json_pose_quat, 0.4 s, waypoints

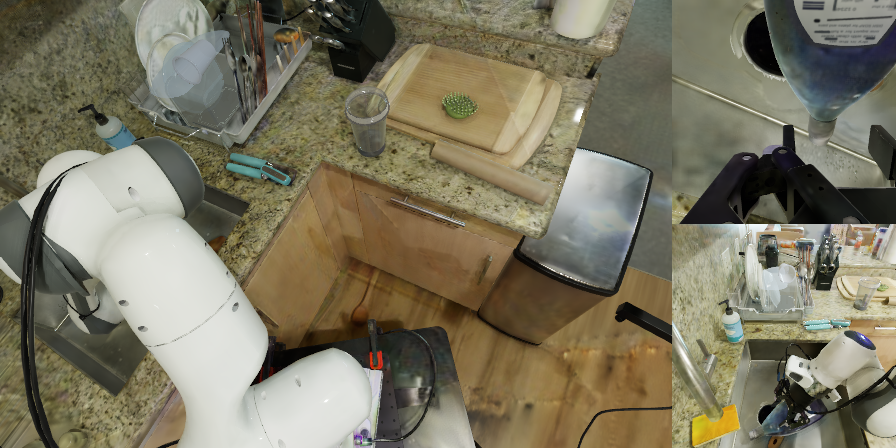R 423 496 119, 20 50 -84, -98 14 -15, 59. Camera -30 -154 983, 49 7 -87, -12 -98 -15
{"arm": {"position": [0.423, 0.496, 0.119], "rotation": [0.250, -0.643, 0.714, 0.123], "gripper": 0.059}}

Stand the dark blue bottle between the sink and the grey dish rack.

{"arm": {"position": [0.435, 0.566, 0.041], "rotation": [0.223, -0.638, 0.725, 0.132], "gripper": 0.068}}
